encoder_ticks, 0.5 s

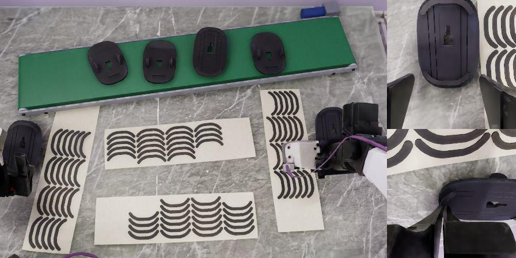R joints -3 88 44 -32 -3 -99, 299 -347 25, 27 5 -96, 96 10 27, 4. L joints 34 59 15 2 31 27, 252 383 44, 82 -7 -57, -11 -99 -3, 85. Camera 2 -5 863, 39 -1 -92, 3 -100 2
2009,3045,2554,1689,2009,922,4,2431,2723,2221,2071,2395,2355,85

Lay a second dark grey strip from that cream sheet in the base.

2010,3042,2551,1693,1999,928,0,2431,2723,2221,2071,2395,2355,86
